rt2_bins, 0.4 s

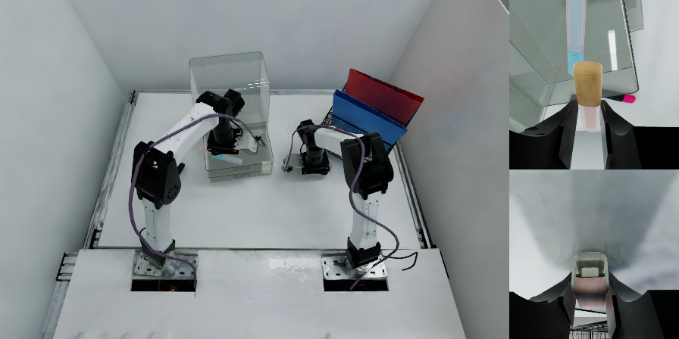R 357 -246 12, 2 -15 -99, 99 10 1, 26. L 351 146 155, 5 -4 -100, -99 16 -6, 21. Camera -166 17 965, 48 0 -88, 0 -100 0

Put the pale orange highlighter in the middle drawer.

0 128 128 128 128 128 128 212 141 94 125 132 123 104 227
